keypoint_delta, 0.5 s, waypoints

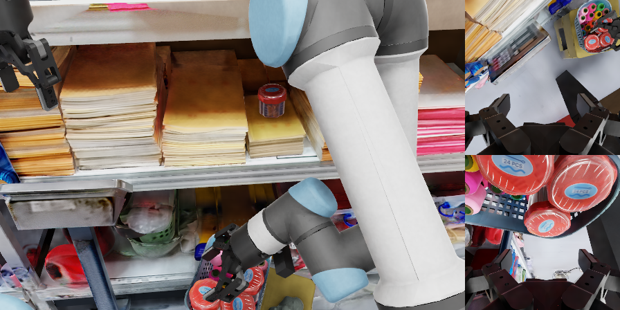R -50 698 447, -67 74 -5, 8 0 -100, 85. L -297 310 500, -1 100 -1, 83 0 -55, 85. Camera 625, 0 65 76, 100 0 0

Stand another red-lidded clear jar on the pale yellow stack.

R498503496499501502503501494 L500500500
